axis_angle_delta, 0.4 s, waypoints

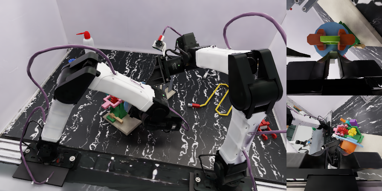R 249 -5 199, -22 93 -29, 79 -1 -62, 33. L 223 42 126, 82 33 -47, -57 38 -73, 25. Camera -351 -97 716, 71 13 -69, 18 -98 0

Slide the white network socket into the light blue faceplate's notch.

right position: 0.0 0.0 0.0; rotation: 0.45 -0.89 0.00 0.1; gripper: 3.3
left position: 0.1 0.1 -0.3; rotation: 0.50 0.87 0.03 3.6; gripper: 0.0
